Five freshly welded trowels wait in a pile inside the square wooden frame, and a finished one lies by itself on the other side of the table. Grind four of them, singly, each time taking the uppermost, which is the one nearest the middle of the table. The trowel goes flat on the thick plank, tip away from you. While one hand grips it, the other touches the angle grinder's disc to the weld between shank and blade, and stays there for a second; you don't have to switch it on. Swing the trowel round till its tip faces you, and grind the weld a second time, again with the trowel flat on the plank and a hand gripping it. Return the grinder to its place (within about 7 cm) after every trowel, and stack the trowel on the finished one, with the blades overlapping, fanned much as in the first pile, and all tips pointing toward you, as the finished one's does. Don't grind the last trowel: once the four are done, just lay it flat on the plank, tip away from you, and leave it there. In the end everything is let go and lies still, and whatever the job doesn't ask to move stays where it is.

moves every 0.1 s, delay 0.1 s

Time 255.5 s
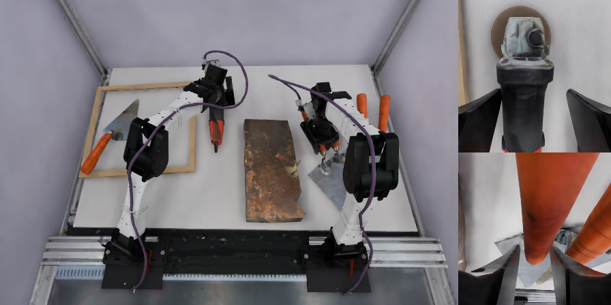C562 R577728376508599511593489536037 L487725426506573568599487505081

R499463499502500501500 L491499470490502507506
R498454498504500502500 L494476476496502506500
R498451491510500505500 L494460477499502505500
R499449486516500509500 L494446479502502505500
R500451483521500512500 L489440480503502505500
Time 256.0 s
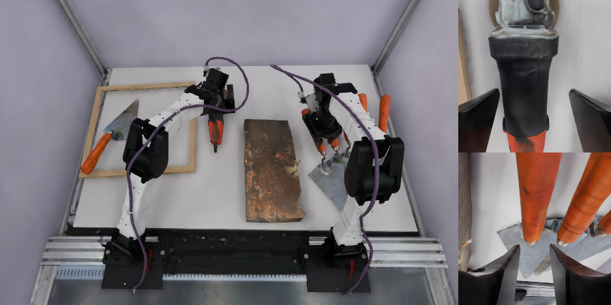C562 R577716376506598516593488535037 L487726419506579562599490503087

R501457482523499513500 L483442480503502506500
R501468485523498513500 L473450479503502507500
R500475489524497514500 L466455478504502507500
R502479490525497514540 L456466476503502507500
R503479491526497514540 L449475478503501507500
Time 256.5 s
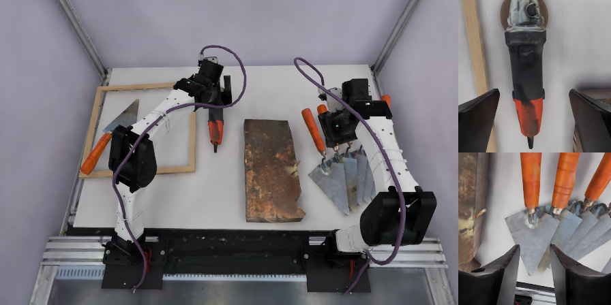C562 R580701367494591542595493530042 L484708414508574566600490499087

R503477493528496513540 L444484484503501506463
R502476494529496513513 L444490487504501505463
R501478496527495512509 L448492487504502504473
R500479498525495511500 L452492487504503503500
R496485504518494508500 L454489488505504503500
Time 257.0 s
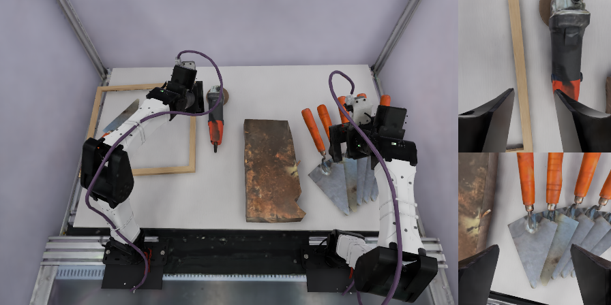C562 R585693360484573567597498525087 L465705407505573568600494499051

R493492507512493505500 L454489489505504503500
R492496509507493503500 L454490488505504503500
R493500507505495501500 L454491487505504503500
R494501506504496501500 L455493487504504503500
R495502506504496501500 L455494486504504503500
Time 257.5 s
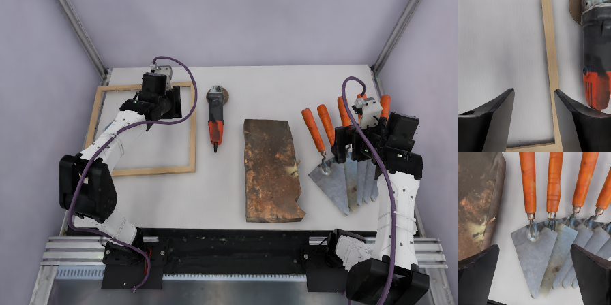C562 R585690360480564574596500526088 L448704402505569572600496498051

R496500505503497500500 L456494487504504502500
R497498504503498500500 L456495485504505502500
R499498502 L457495485504505502500
L458495485504506503500
L459496485503506503500
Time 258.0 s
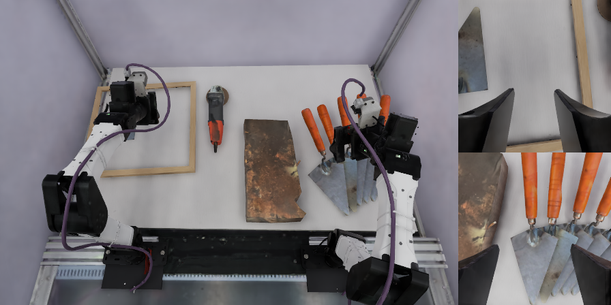C562 R584690362478562575596500529088 L430703398505565576600496497051

L460497485503506502500
L460498485503506502500
L460499484503506502500
L461498484503507502500
L462498484503507502500
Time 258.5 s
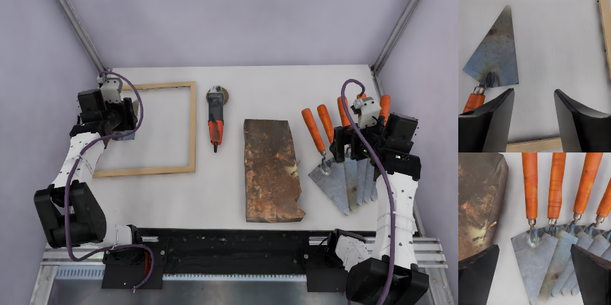C562 R584690362477562576596500529088 L412702393505561579600497496051

L463498483503507502500
L466499483502507501500
L479499487501507501500
L483499488501507500500
L486500490501507500500
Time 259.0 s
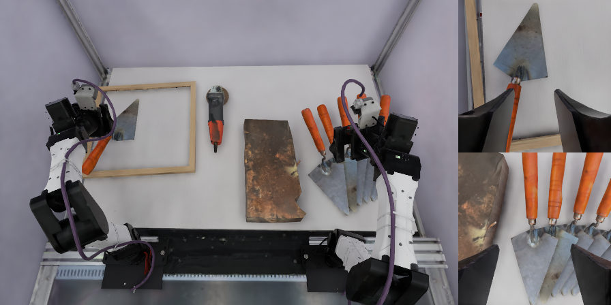C562 R584690362477562575596500529088 L396701389506557582600499494051

L483501489500506500500
L484502490500505500500
L489503492499505499500
L492504494498504499500
L492505494498504498500
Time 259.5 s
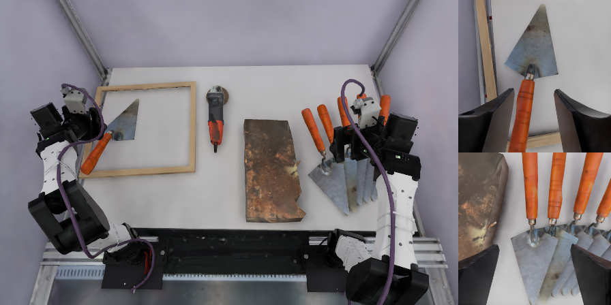C562 R584690362477562575596500529088 L390700386507554584600501491051

L492505495497503498500
L492504495498503498500
L492503495498503498500
L494502496498503498500
L496502497498502498500
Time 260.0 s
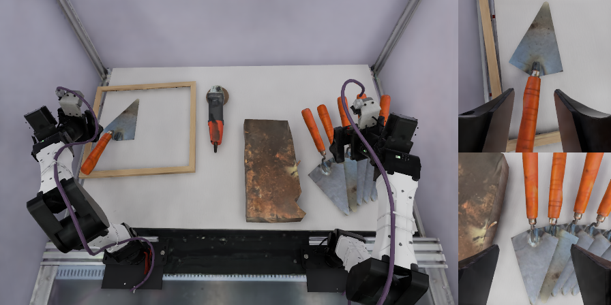C562 R584690361477562575596500529088 L387701385508554584599501489051

L498501498497502498500
L499500498497502498500
L499500498497502498500
L499501498497502498500
L500502498497501498500
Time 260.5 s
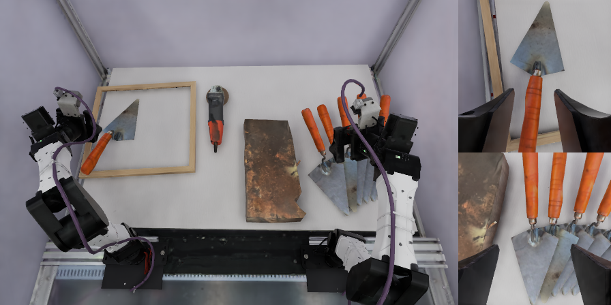C562 R584690361477562575596500529088 L386700385509554584599501488051

L501503497
L502502498
hold
hold
hold
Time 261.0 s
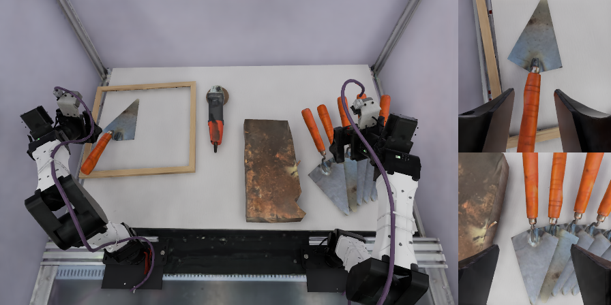C562 R584690361477562575596500529088 L386701384511556582599499487051

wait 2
L500512504497503504500
L500524507493505507500
L501537510489507510500
L501545511487507512500
L502545509489506512500
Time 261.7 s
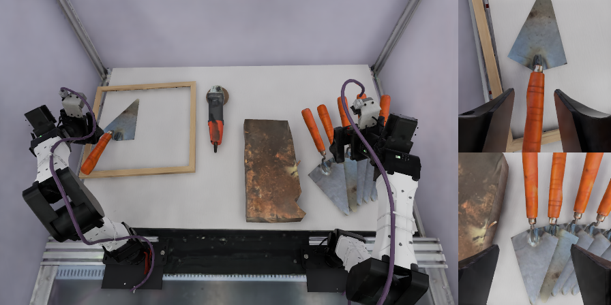C562 R584690361477562575596500529088 L386708386513561578599501483051

L499540505492504510500
L496530503495502509500
L497526502498501507500
L500526500498501505500
L502527498498501504500
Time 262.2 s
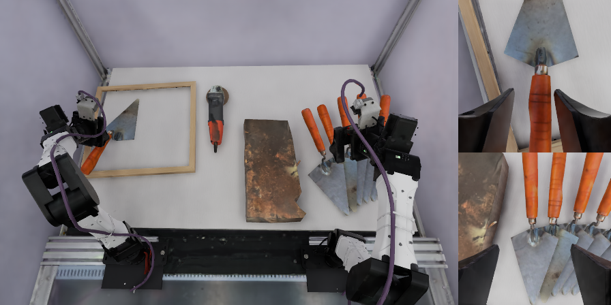C562 R584690361477562575596500529088 L385719389511568572597507478051

L503525497498501503500
L504522497
L504520497
L504520497
L504521496
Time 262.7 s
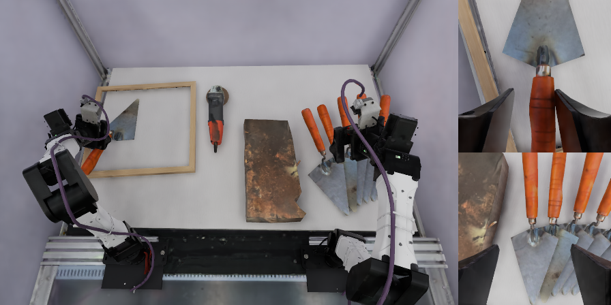C562 R584690361477562575596500529088 L384724389511568572597509477051

L505521495
L505519495
L505516495
L505513495
L505512495
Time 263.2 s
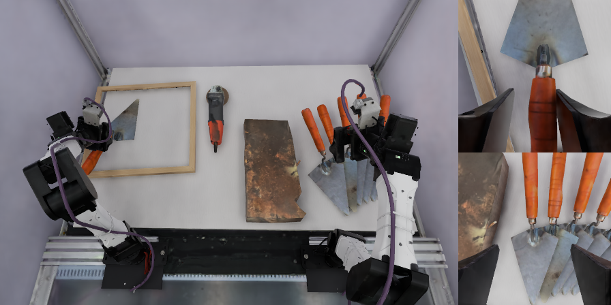C562 R584690361477562575596500529088 L384727390511568572597509477051

L505512494
L505510495
L503506498
hold
hold
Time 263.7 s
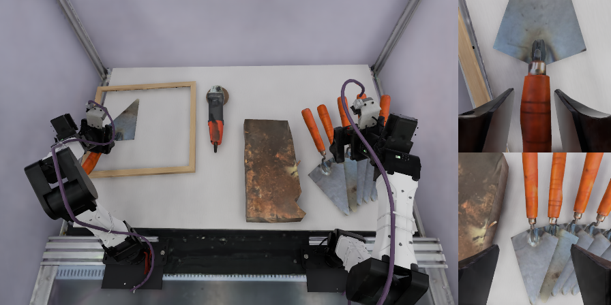C562 R584690361477562575596500529088 L386730388510570571597510476051

hold
hold
hold
L501501499500500499460
L501500499500500499460
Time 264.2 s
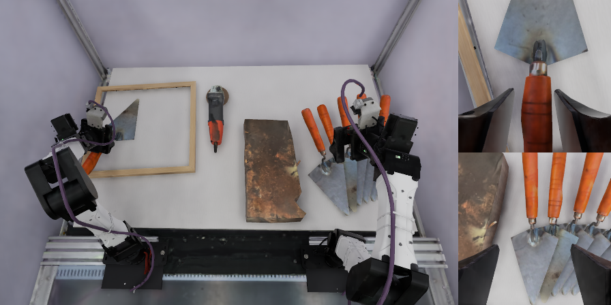C562 R584690361477562575596500529088 L385730388510570571597510477045

L500500499500500499462
L498499500500499500475
L498499500500499500475
L499499500500499500475
L500486501
L502474502
L504460502
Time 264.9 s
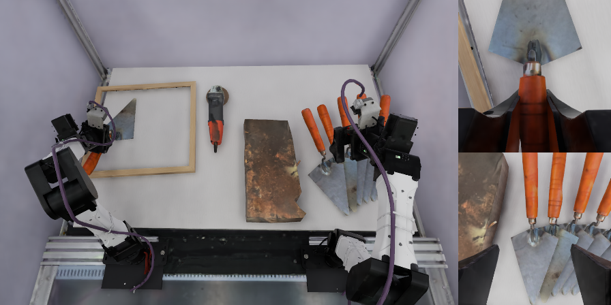C562 R584690361477562575596500529088 L386730388511570571597509476026

L506447503502499500490
L513437503505500500490
L518430505510500500490
L522425509515500500490
L523424511517499500490
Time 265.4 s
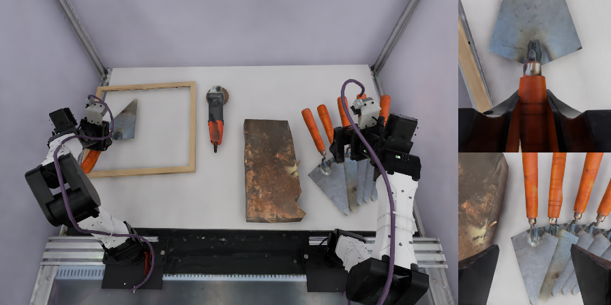C562 R584690361477562575596500529088 L390722385511573567597506477026

L528429509517498500490
L532436506516498499490
L537446501514497499490
L541457496512497499490
L542469492510496499490
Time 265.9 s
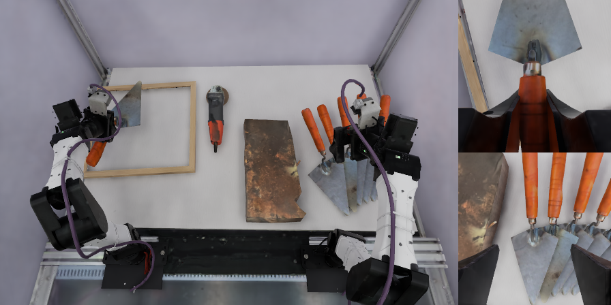C562 R584690361477562575596500529088 L402706386511565575597509478026

L541474491509495499490
L539475492509494499490
L537474493510494499490
L537474494511493499490
L537475494511493499490
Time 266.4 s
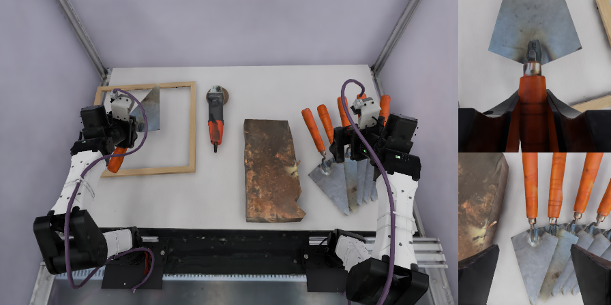C562 R584690361477562575596500529088 L420705380511565575597509478026

L536475495511492499490
L535474496511492499490
L534475496511491499490
L534476495511490498490
L534477494511490497490
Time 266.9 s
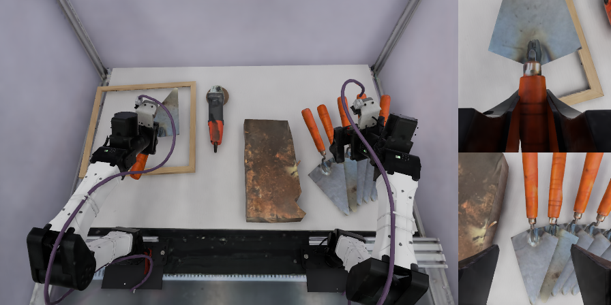C562 R584690361477562575596500529088 L438704374510564576597511478026

L533477494510489497490
L532476495511488496490
L533476495511488496490
L533476497511488496490
L534476498510488496490
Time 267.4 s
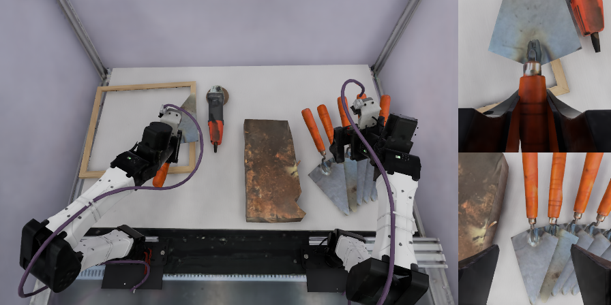C562 R584690361477562575596500529088 L455704367508563577597513479026

L535475500510487495490
L537470502511487494490
L538466503513487493490
L539466503513487493490
L538468501512487493490
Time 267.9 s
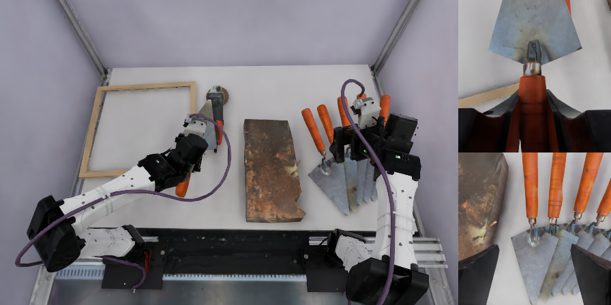C562 R584690361477562575596500529088 L471706361505563578597515481026

L538470500511487493490
L537471500511487493490
L537471499511487494490
L537472499511487494490
L537473498511488495490
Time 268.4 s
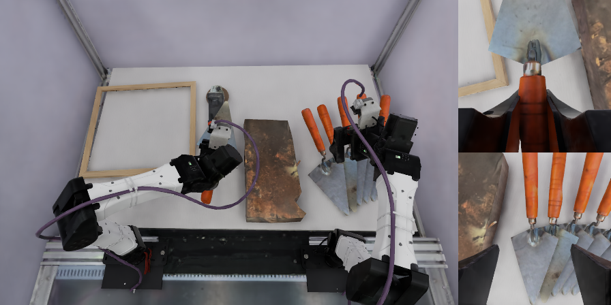C562 R584690361477562575596500529088 L489705357503561579598514486026

L536473497511488495490
L535474497511488495490
L534474497511489496490
L534474497511489496490
L533474497511489497490
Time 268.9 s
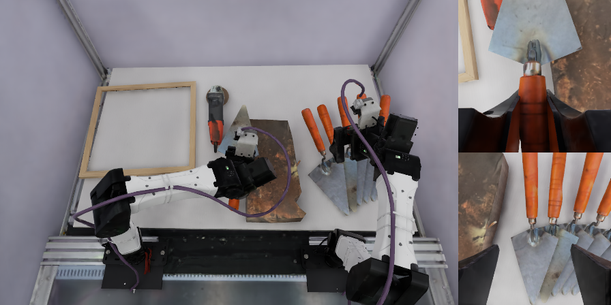C562 R584690361477562575596500529088 L507705351500560580599512490026

L533474496511490497490
L532474496511490498490
L530474496511491499490
L530475496511491499490
L528477496511492500490
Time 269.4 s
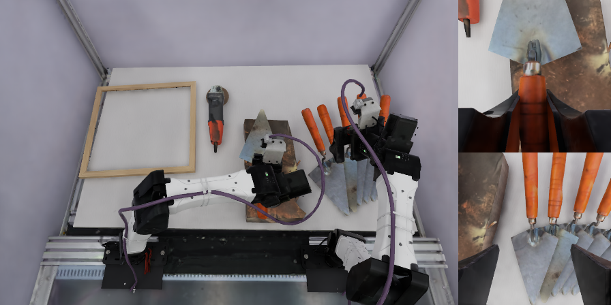C562 R584690361477562575596500529088 L525705346498560580599510496026

L513477500511493501490
L505486503509493502490
L497491505507494502490
L498489508507494501490
L497492509505495500490
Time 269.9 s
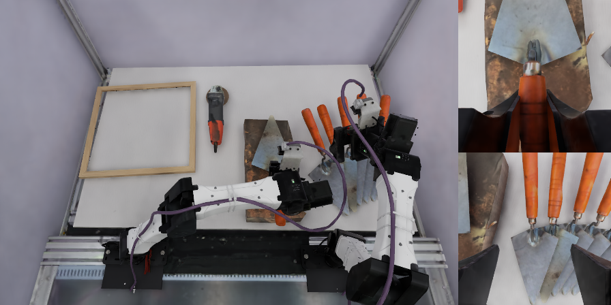C562 R584690361477562575596500529088 L534709342494561579599511500026

L495492509503496499490
L494490508502497499490
L495491507501497499490
L494493508500497499490
L494494510500497499490
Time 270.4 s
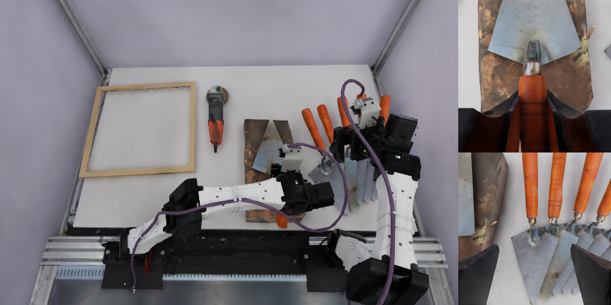C562 R584690361477562575596500529088 L535712341493563577599511500026

L494496511500497499490
L494497511500497500490
L493499511500497500490
L493498510501497501490
L493496510502498501490
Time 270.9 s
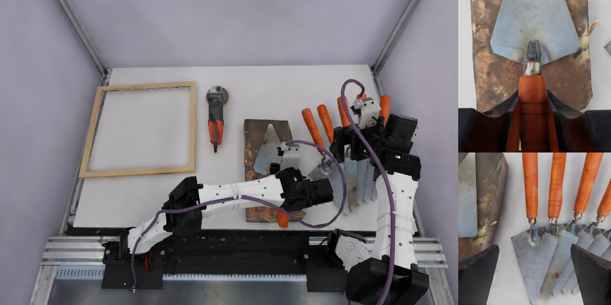C562 R584690361477562575596500529088 L535714341493568573600509501026

L492496510502497501490
L492496510502498501490
L492496510502497501490
L492495510502497501490
L492494509502497502490
L492494509502498502490
L493494507502498502490
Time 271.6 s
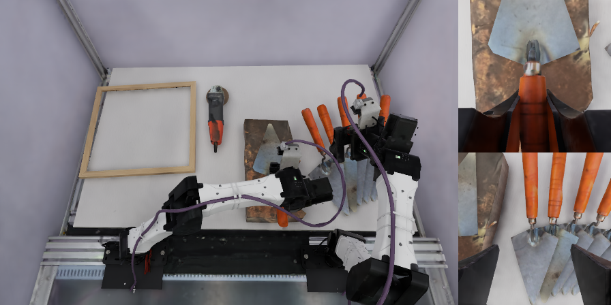C562 R584690361477562575596500529088 L535714343492568573600509502026

L497494502
L501494497
L502494496
L502494497
L502495499
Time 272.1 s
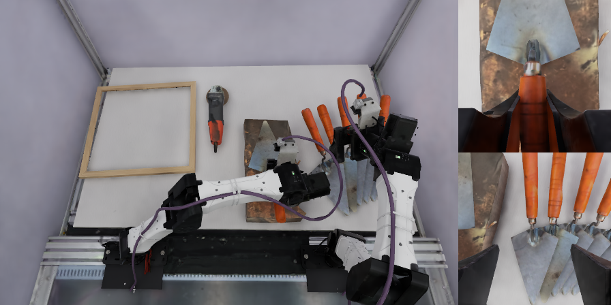C562 R584690361477562575596500529088 L533714345490568573599510505026

L504496499
L505496500502501498490
L505497501502501498490
L504498501
L503498502
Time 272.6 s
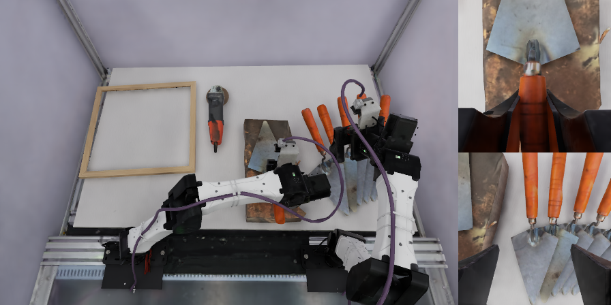C562 R584690361477562575596500529088 L532713344489567573599512504026

L503499502
L502499501
hold
hold
hold
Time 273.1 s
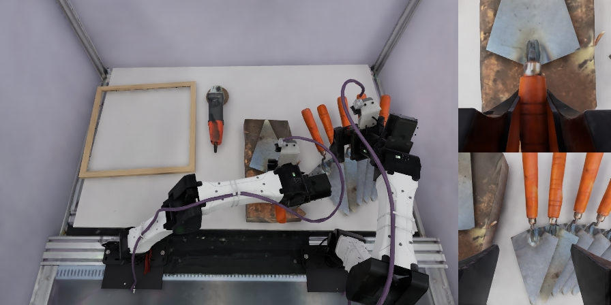C562 R584690361477562575596500529088 L533713344491566574599510504026

hold
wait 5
L498500500500500500521
L498500500500500500521
L498500500500500500520
L498502497
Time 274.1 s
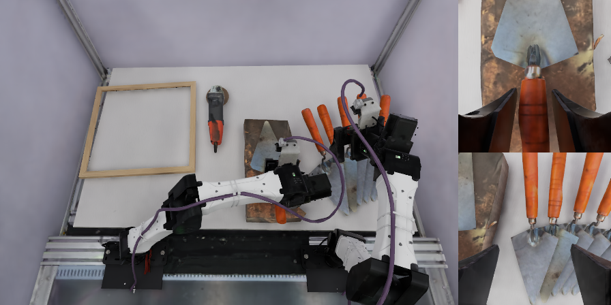C562 R584690361477562575596500529088 L533713345490564576599510504045

L499502496497500500500
L500501496497500499500
L500500496497500499500
L500488496498500497540
L500476496499500496540
